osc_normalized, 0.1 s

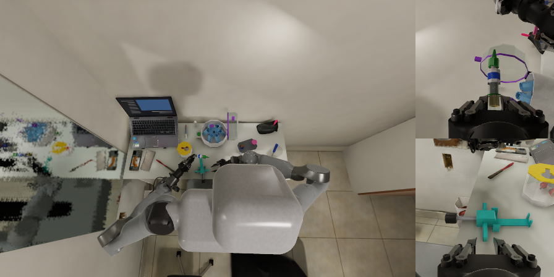R 279 36 42, -11 75 -65, 99 14 0, 32. L 332 157 189, 76 -64 12, -8 -27 -96, 24. Camera 29 41 1296, 36 2 -93, 2 -100 -2

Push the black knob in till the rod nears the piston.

[0.000, 0.000, 0.000, 0.000, 0.000, 0.000, 0.30, 0.001, 0.018, -0.019, -0.095, 0.062, 0.017, 1.00]
